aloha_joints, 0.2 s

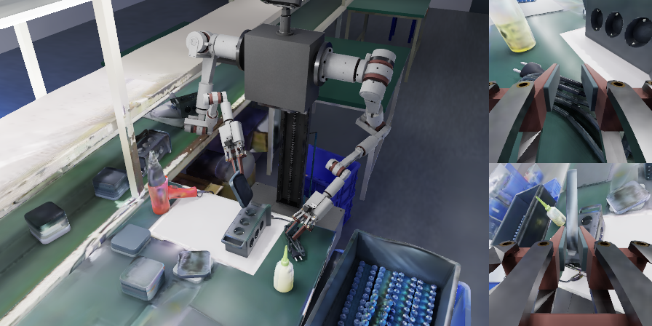R joints 108 -88 -119 -125 17 85 36, 374 -1 251, 61 54 -58, 26 -83 -49, 12. L joints -46 -91 112 -126 4 23 18, 384 234 43, 81 -34 -48, -42 -90 -6, 27. Camera 1499 621 1166, -73 -39 -56, -47 88 0
[-0.799, -1.588, 1.963, -2.201, 0.068, 0.410, 0.314, 0.34, 1.888, -1.538, -2.080, -2.190, 0.305, 1.485, 0.630, 0.16]

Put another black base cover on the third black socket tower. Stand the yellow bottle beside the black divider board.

[-0.763, -1.589, 1.990, -2.200, 0.123, 0.385, 0.286, 0.30, 1.887, -1.539, -2.082, -2.189, 0.320, 1.489, 0.591, 0.00]
